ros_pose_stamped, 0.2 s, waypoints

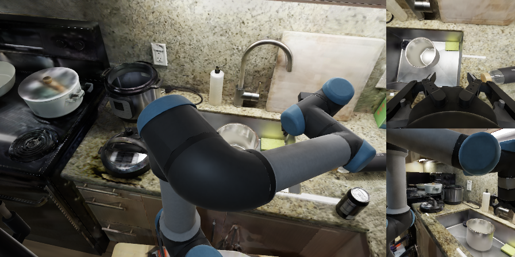R 498 -258 159, 31 7 -95, 8 -100 -4, 85. Camera -195 -13 849, 68 14 -72, 20 -98 -1
pose: {position: {x: 0.4976, y: -0.2583, z: 0.1590}, orientation: {x: -0.986, y: -0.038, z: -0.159, w: 0.028}}
gripper: {position: 0.0848}

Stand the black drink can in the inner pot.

pose: {position: {x: 0.4206, y: -0.3344, z: 0.1841}, orientation: {x: -0.999, y: -0.020, z: -0.026, w: 0.005}}
gripper: {position: 0.0850}
